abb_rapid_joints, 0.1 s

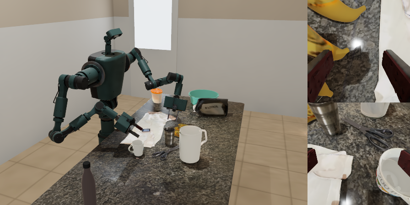R joints 94 -67 40 134 -26 -73 -134, 355 -302 113, 82 16 -55, 18 -98 0, 86. L joints -140 -116 129 -63 -29 99 23, 472 9 92, -9 -34 -94, -96 -21 17, 48. Camera 948 -1679 847, -32 88 -34, 94 34 0
T_ROB_R: MoveAbsJ [94.4,-66.8,39.6,133.6,-26.1,-73.0,-134.4], vmax, fine, tool0;
T_ROB_R: g_MoveTo 85.7;
T_ROB_L: MoveAbsJ [-139.6,-115.9,128.6,-62.9,-28.7,99.1,22.9], vmax, fine, tool0;
T_ROB_L: g_MoveTo 48.4;

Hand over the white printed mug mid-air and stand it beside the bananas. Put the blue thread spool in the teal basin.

T_ROB_R: MoveAbsJ [79.2,-61.3,43.1,135.0,-38.8,-63.0,-126.7], vmax, fine, tool0;
T_ROB_R: g_MoveTo 86.0;
T_ROB_L: MoveAbsJ [-139.7,-117.2,132.4,-62.9,-32.1,100.9,35.0], vmax, fine, tool0;
T_ROB_L: g_MoveTo 47.5;
